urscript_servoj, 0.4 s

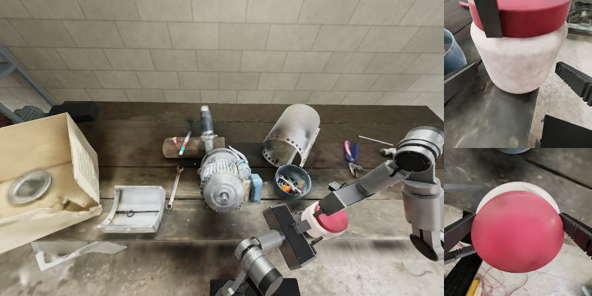R joints 154 -95 -115 -79 32 138 20, 367 -159 125, -1 1 -100, 34 -94 -1, 90. L joints -79 -111 143 -111 -5 66 29, 331 -108 82, 28 -82 -50, -95 -32 0, 88. Camera 204 208 701, 59 -2 -81, -1 -100 2
servoj([2.6893, -1.6535, -2.0070, -1.3834, 0.5572, 2.4010, 0.3497]) # right
rq_move(6) # right
servoj([-1.3859, -1.9375, 2.4914, -1.9326, -0.0814, 1.1463, 0.5093]) # left
rq_move(10) # left

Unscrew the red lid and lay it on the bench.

servoj([2.6818, -1.6516, -2.0105, -1.3857, 0.5564, 2.3936, 0.3469]) # right
rq_move(90) # right
servoj([-1.3859, -1.9378, 2.4914, -1.9248, -0.0814, 1.1389, 0.5119]) # left
